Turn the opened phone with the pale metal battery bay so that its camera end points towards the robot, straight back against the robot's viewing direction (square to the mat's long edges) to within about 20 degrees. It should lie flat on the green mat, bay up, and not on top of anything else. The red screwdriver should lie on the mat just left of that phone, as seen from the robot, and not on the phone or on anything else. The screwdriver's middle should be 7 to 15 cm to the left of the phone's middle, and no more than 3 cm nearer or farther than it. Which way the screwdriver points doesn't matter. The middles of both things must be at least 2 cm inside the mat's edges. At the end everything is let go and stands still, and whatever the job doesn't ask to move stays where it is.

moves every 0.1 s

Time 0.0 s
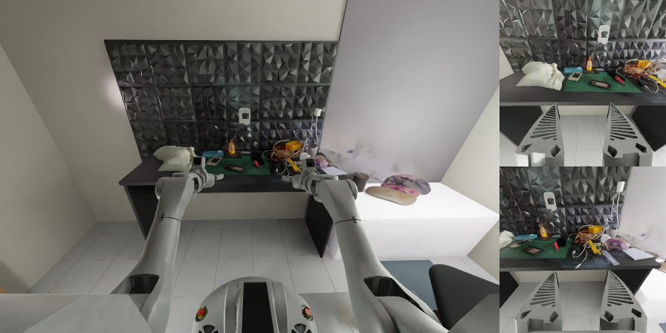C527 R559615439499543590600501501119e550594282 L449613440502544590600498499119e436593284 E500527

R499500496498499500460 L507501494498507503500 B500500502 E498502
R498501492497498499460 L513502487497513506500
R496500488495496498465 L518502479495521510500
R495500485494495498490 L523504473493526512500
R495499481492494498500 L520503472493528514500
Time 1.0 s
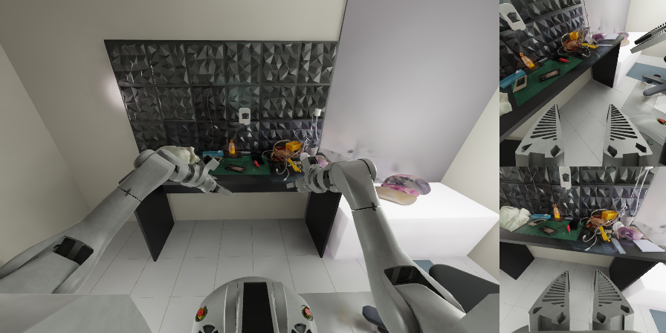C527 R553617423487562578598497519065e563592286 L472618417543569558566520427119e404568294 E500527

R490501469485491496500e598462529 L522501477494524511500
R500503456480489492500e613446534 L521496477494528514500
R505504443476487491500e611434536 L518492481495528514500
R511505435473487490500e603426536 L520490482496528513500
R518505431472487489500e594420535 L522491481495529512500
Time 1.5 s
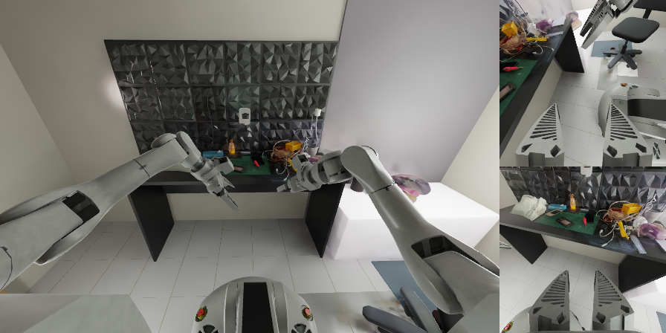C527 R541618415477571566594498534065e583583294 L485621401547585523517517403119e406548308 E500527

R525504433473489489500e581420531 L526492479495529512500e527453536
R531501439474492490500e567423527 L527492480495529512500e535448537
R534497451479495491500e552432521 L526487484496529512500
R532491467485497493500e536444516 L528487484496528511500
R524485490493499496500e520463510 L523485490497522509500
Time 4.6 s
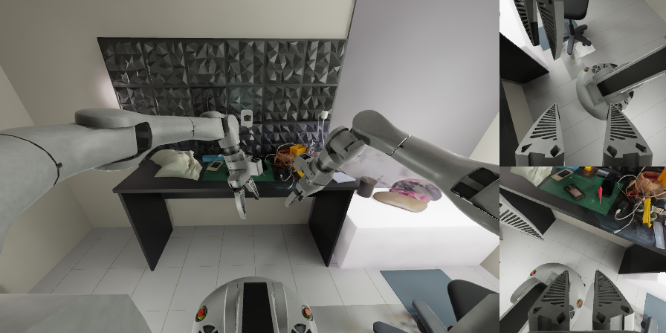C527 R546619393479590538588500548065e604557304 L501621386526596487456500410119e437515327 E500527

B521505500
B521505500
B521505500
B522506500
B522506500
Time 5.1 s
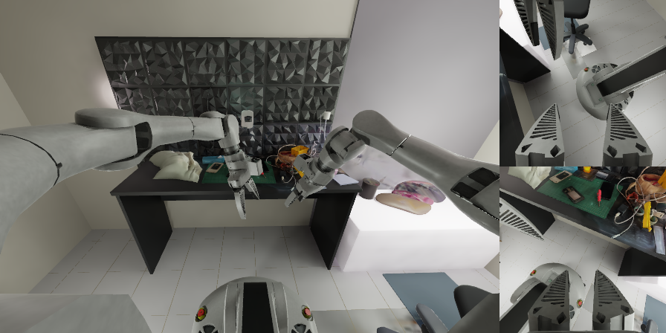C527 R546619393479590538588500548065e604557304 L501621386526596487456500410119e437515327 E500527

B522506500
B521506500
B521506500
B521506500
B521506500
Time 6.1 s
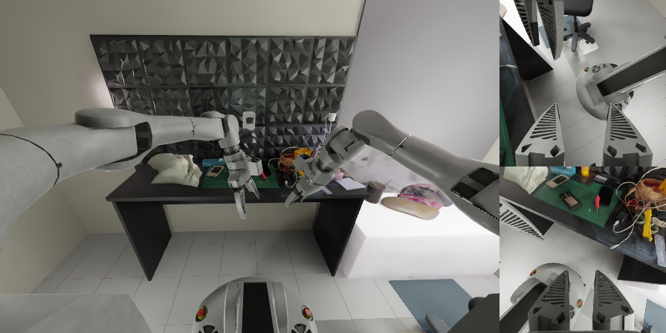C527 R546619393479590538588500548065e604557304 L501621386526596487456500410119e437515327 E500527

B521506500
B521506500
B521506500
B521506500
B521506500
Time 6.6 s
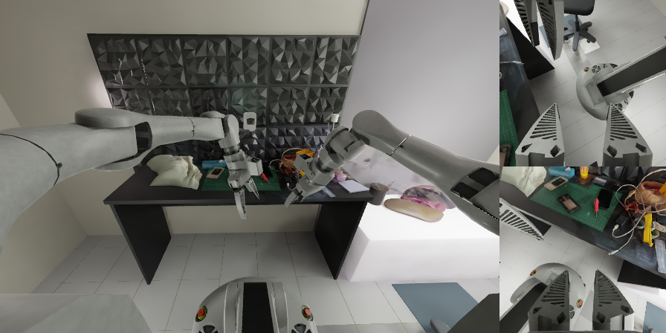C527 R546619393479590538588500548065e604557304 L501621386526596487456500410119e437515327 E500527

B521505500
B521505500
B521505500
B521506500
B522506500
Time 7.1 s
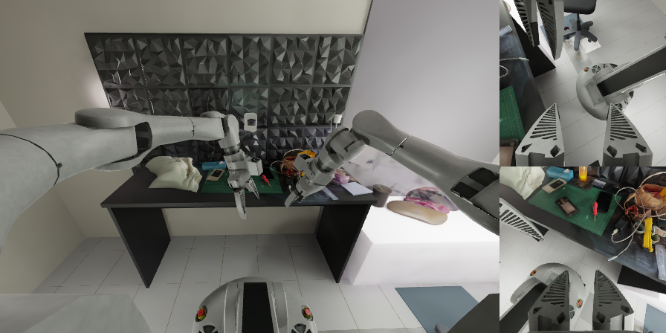C527 R546619393479590538588500548065e604557304 L501621386526596487456500410119e437515327 E500527

B522506500
B522506500
B521506500
B521506500
B521506500
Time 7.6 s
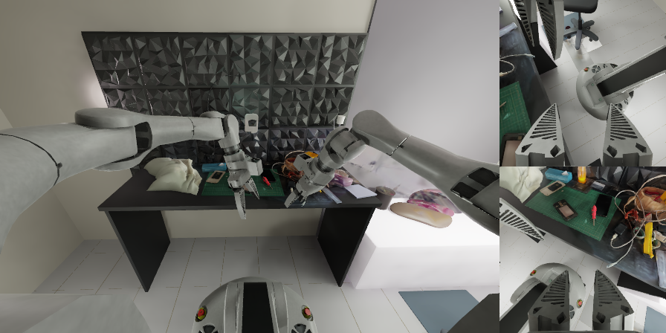C527 R546619393479590538588500548065e604557304 L501621386526596487456500410119e437515327 E500527

B521506500
B521506500
B521506500
B521506500
B521506500
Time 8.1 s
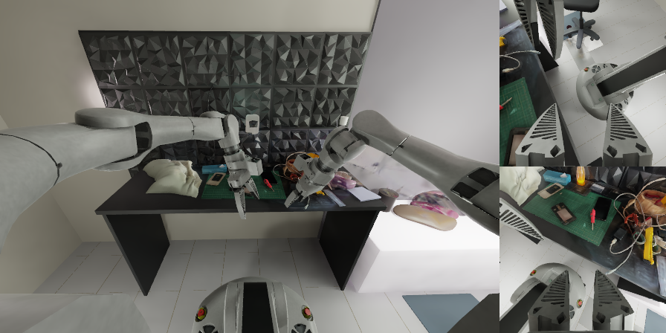C527 R546619393479590538588500548065e604557304 L501621386526596487456500410119e437515327 E500527

B521506500
B521506500
B521506500
B521505500
B521505500
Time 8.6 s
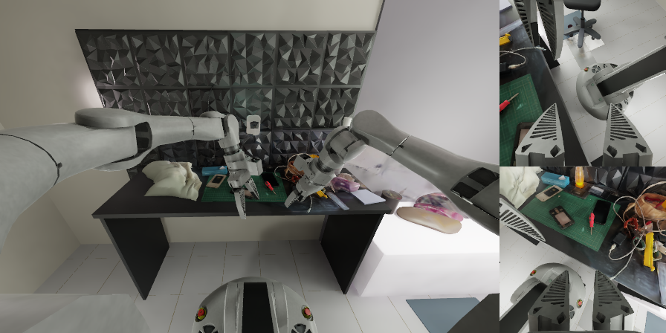C527 R546619393479590538588500548065e604557304 L501621386526596487456500410119e437515327 E500527

B521505500
B521506500
B521506500
B521506500
B522506500
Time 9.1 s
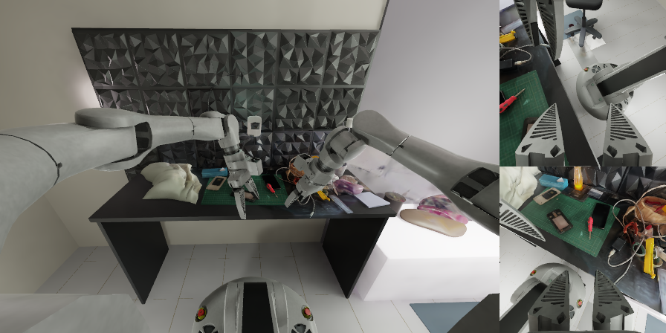C527 R546619393479590538588500548065e604557304 L501621386526596487456500410119e437515327 E500527

B522506500
B522506500
B521506500
B521506500
B521506500
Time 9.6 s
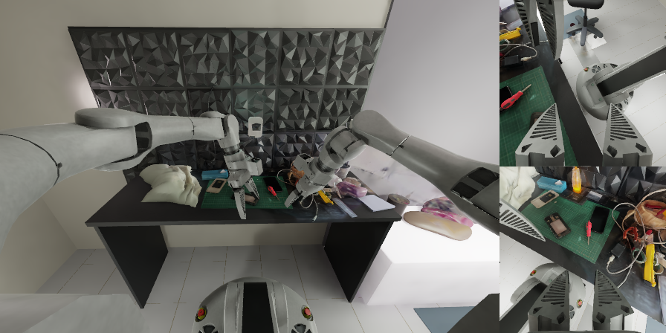C527 R546619393479590538588500548065e604557304 L501621386526596487456500410119e437515327 E500527

B521506500
B521506500
B521506500
B521506500
B521506500
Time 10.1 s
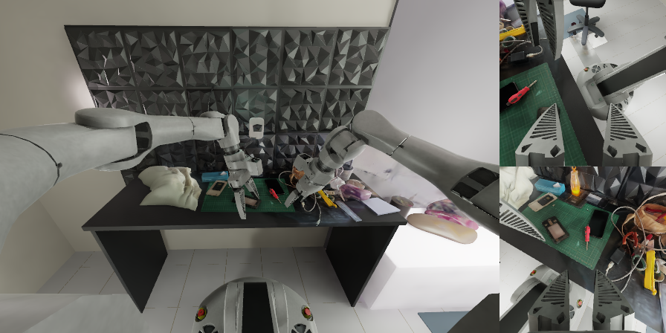C527 R546619393479590538588500548065e604557304 L501621386526596487456500410119e437515327 E500527

B521506500
B521506500
B521505500
B521505500
B521505500
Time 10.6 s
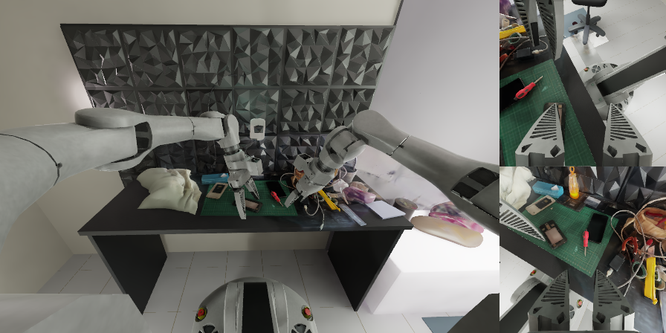C527 R546619393479590538588500548065e604557304 L501621386526596487456500410119e437515327 E500527

B521506500
B521506500
B521506500
B521506500
B521506500
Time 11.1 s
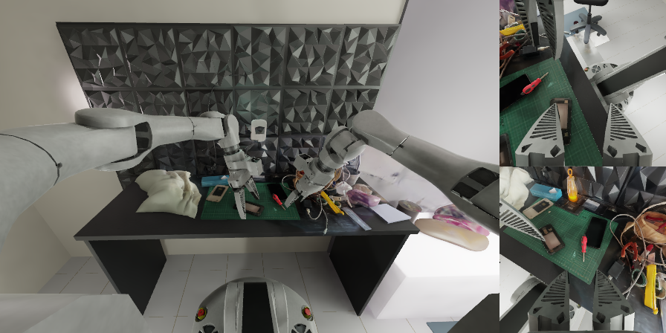C527 R546619393479590538588500548065e604557304 L501621386526596487456500410119e437515327 E500527

B521506500
B522506500
B522506500
B522506500
B521506500
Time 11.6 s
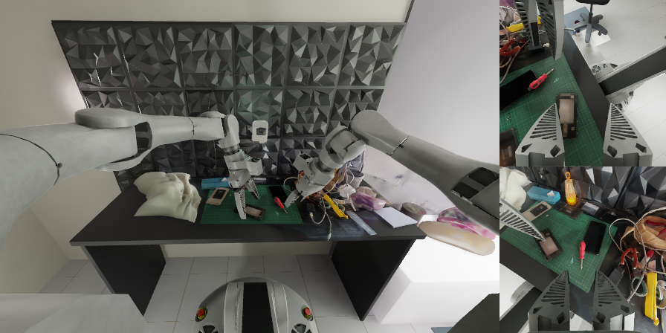C527 R546619393479590538588500548065e604557304 L501621386526596487456500410119e437515327 E500527

B521506500
B521506500
B521506500
B521506500
B521506500
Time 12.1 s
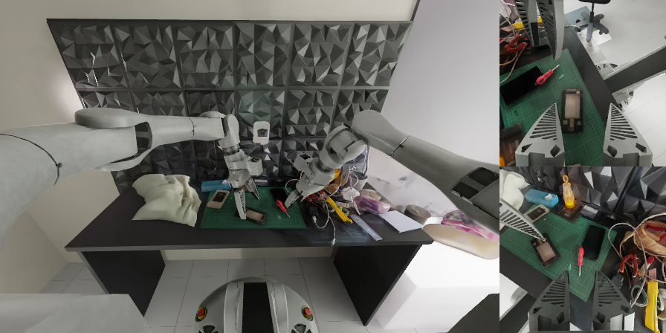C527 R546619393479590538588500548065e604557304 L501621386526596487456500410119e437515327 E500527

B521506500
B521505500
B521505500
B521505500
B521506500
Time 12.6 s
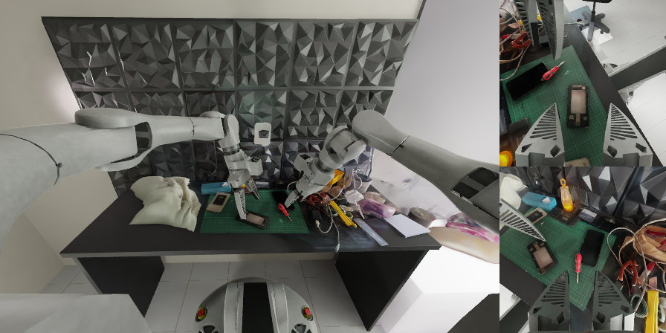C527 R546619393479590538588500548065e604557304 L501621386526596487456500410119e437515326 E500527

B516505500
B512504500
B507503500
hold
hold
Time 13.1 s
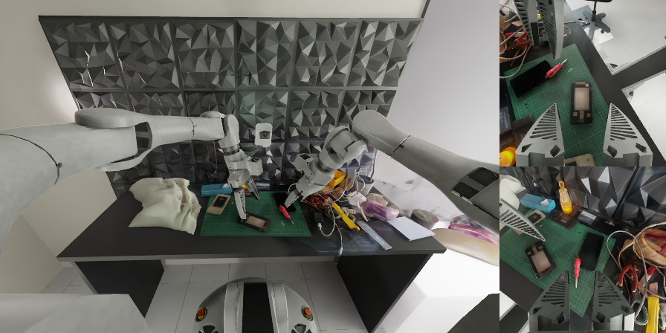C527 R546619393479590538588500548065e604557304 L501621386526596487456500410119e437515327 E500527

hold
hold
L502507500500500500475
L504515499500500500475
L506525499499500500490
L505530499e518510503
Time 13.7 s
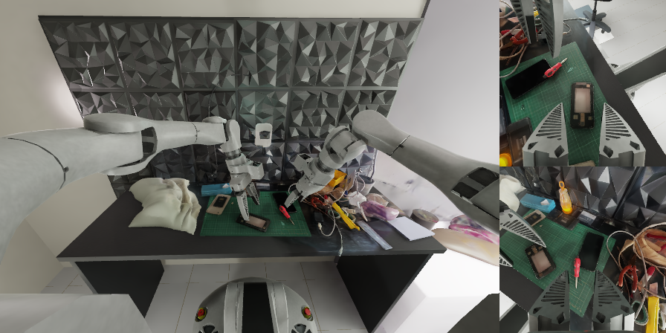C527 R546619393479590538588500548065e604557304 L503627386526596486456499410093e440518327 E500527

L504528499e516507502
L504517501
L503511501
L501510499
L500506499
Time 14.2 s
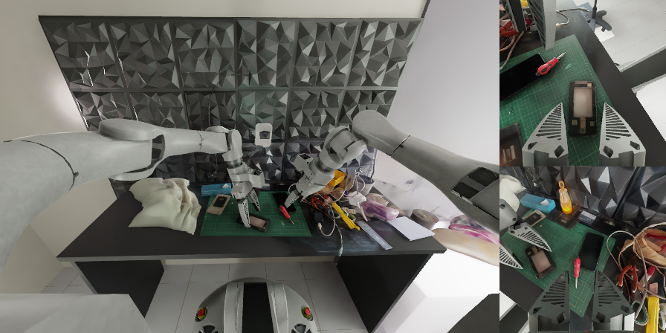C527 R546619393479590538588500548065e604557304 L504634386526596486456499410093e444521328 E500527

L500504499e504497500
L500503500e504497500
L502497503
L502498502
L501499501
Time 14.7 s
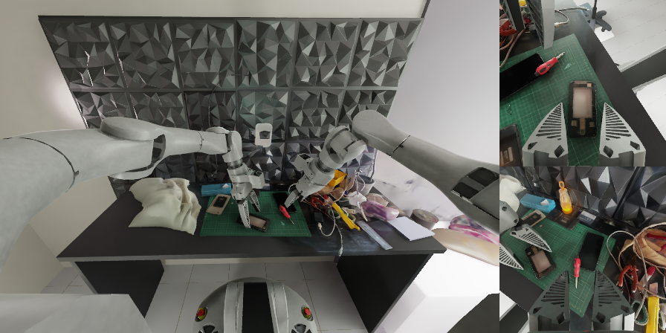C527 R546619393479590538588500548065e604557304 L504635386526596486456499410093e445520328 E500527

hold
hold
L499502501500499500495
L499504501500499500495
L499505500500500499490
Re509486500 L499506499499500499494
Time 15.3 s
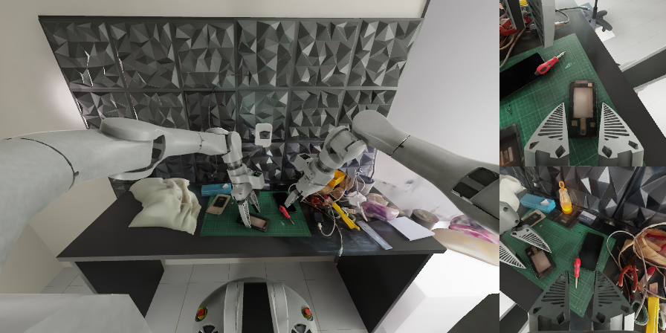C527 R546620392479591537587500549065e604557304 L504636387527595487456500410084e445520328 E500527

Re512483500 L499505499499500500492e508498500
R503491507 L500503498499500500495e508496500
L503497502501500499490
R500504498 L503498501501500499490
R500504498 L502499500500500500490
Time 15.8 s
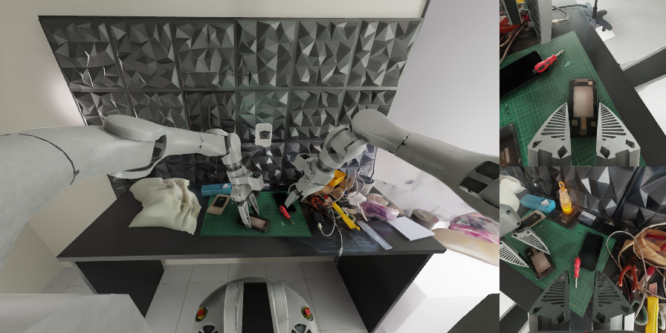C527 R546619393479590538588500548065e606553304 L503637386526596487456500410071e446520328 E500527

L501500500499500500490
L501500499499500500495
L502501498500500499495
R500500500500500500495 L501492498500500500495
R500500500499501500495 L499484501500499500505
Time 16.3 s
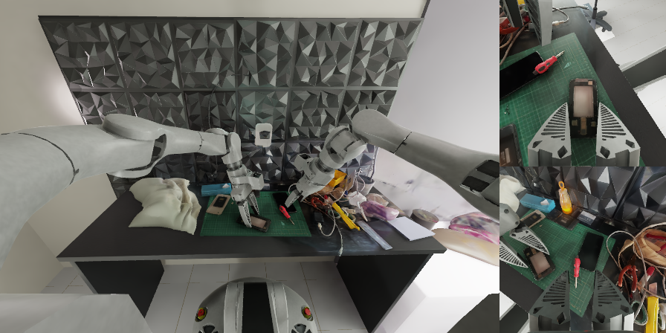C527 R546619393480590538588500548061e607552304 L504635386527595486456499410070e446519327 E500527

R500501500499501500493e508486500 L500484501
Re510484499 L500488502500492500500
R501491505 L501489502500485500500
L499492504501481501500e485480497
R501505495 L499496504501480501500e488483497
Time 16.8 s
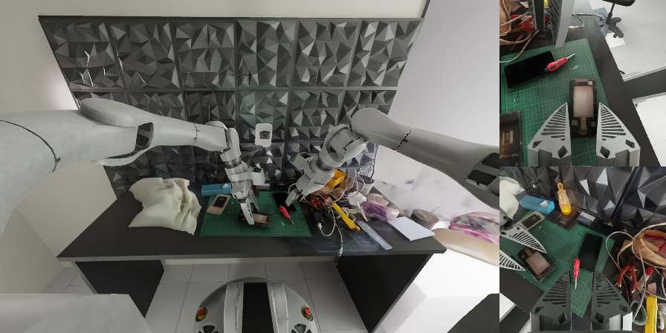C527 R546618394480590538588500547056e609549304 L505631386529595491473499404070e441513327 E500527

R501504497499501500500e508487497 L498497505501480501500
Re509485498 L499498504500480500500
R502492506 L499499503500480501500
L498500503500480501500
R502503498500501500500 L498501501500480501500
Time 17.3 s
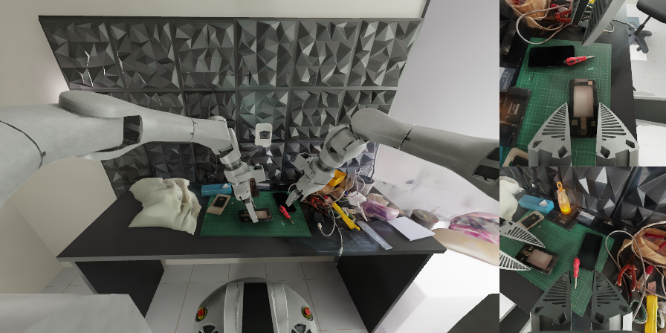C527 R547618394480590538588500547056e611546304 L505630388530595503512500401070e435510326 E500527

R502503498 L498503500500480501500
R502502499e505490498 L498504499499480501500
R502503499499502500500e505489499 L497505499499480501500
R501497503 L497505499499480501500
R502499502 L497506498499480501500
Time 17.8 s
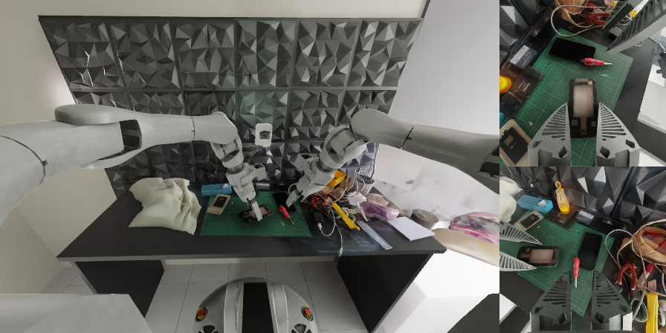C527 R547618393480590538589500545056e612544303 L506629389527595514547500412071e431514325 E500527

R502502500 L497507498499480501500
R502502499 L496509498499480501500
R501500500500501500500 L496509498499480501500
Re504492499 L497508498499480501500e503507501
Re504492499 L498507499499480501500e505499501
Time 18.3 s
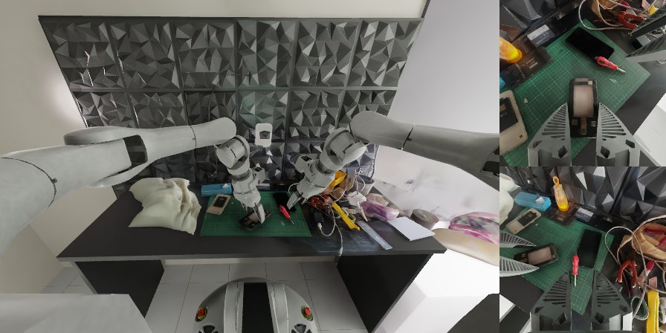C527 R548620393481591538590500545056e612542303 L506632387520596520575499433071e430523325 E500527

R500495503501501500500 L499497510501479501500
L499498509501479500500
R501503499 L500501506501479500500
R501502499 L500503502500479500500e505496501
L501503501500480500500e509487502
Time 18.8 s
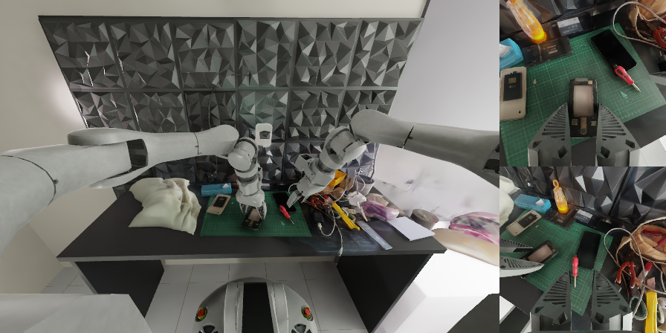C527 R548619393481591538590500544056e613541303 L505633388510596525594499465071e432522326 E500527

L502495508502480500500
L503494508502480501500
Re503494499 L503494508502480501500e526468502
Re503493499 L504490511503481500500
R499496503 L505490510503489499500
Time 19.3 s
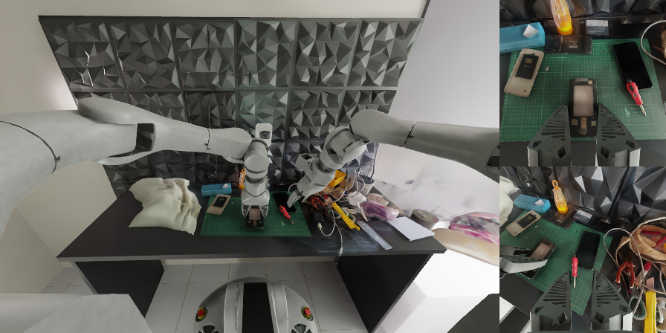C527 R548619393482590538590500544056e613540303 L505633389501596528600500497071e440512327 E500527

L503494506502497500500e507491500
L500498502e504494500
R500502499 L502497503
L501499502
L502500501
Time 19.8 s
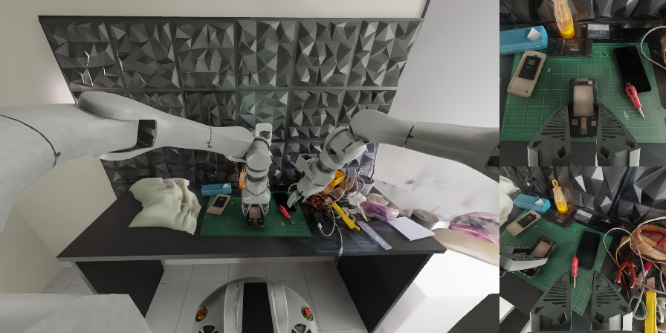C527 R548619393482591538590500544056e613540303 L506632390500596528600500499071e442510327 E500527

L501500501
hold
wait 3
R500500500500501500495 L500504501
R500500500500501500495 L500508501
R501500500500500500491 L500510500
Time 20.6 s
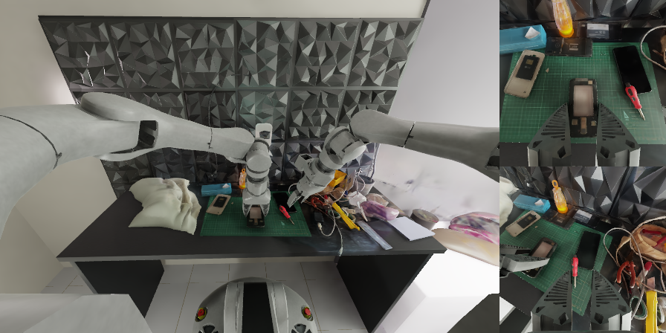C527 R547619393481591538590500543049e613540303 L506633390501596529600500499071e442510327 E500527

R501500500500500500494 L499510500e510494500
L499508500e511490499
L503499504
L502499502500500500520
L500500501500500500520
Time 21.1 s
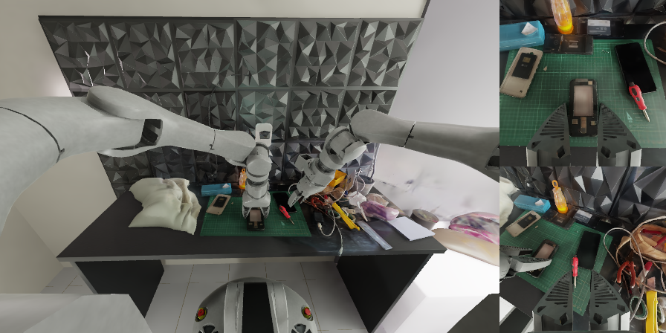C527 R548619393481591538590500543044e613539303 L506636390500596529600500499082e446508327 E500527

L500499499500500500514
Le504492499
Re502495499 L499490500e503486498
Re502494499 L502479501
R495498504 L496470499500502500500
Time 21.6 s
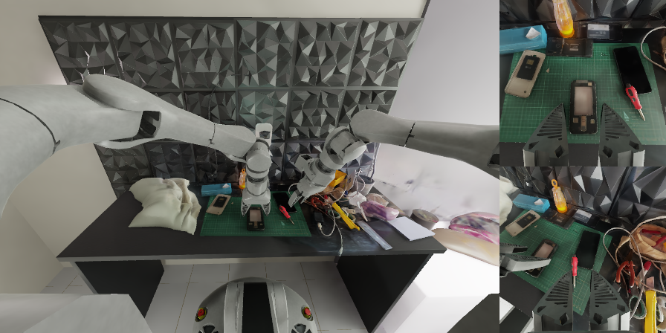C527 R548619393482591538590500543044e613539303 L506631390501596529600500499089e444504325 E500527

R492503502 L490465498
R488508503 L468468496501505500500
R486511503 L450475493501508500500
R483514504 L437480492501509500500
R482515505 L434481492501510499500
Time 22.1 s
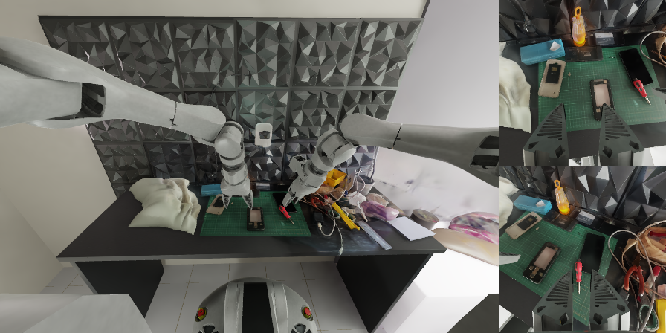C527 R542622396481590539590500543044e610540306 L485619387504595529599500487089e425494318 E500527

R486517503 L433482491501510499500e445481468
R491519501 L433481490501509500500e448485464
R496520500 L435478492502510500500
R498519499 L434481490502510499500
R499516498 L434483489501509499500
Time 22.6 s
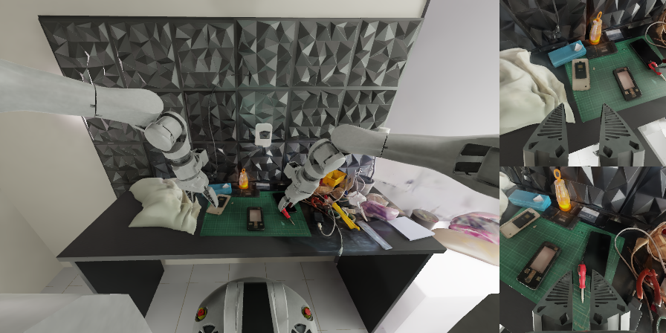C527 R539630397482590539590500543044e607544307 L453611383510595531595500468089e401489301 E500527

R499513498 L436484489501508499500
R500511498 L444487490500507500500
R500510498 L452488491500506500500
R500508498 L465490495501504500500e483508478
R500505499 L474493496500502499500
